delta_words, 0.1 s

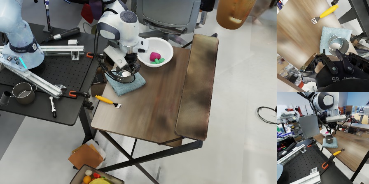R -31 1096 883, 0 100 0, -62 0 78, 45. Camera 1220, 1 83 57, 100 -1 0

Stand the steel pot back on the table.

R left 1 down 7 near 1 tipaway 0
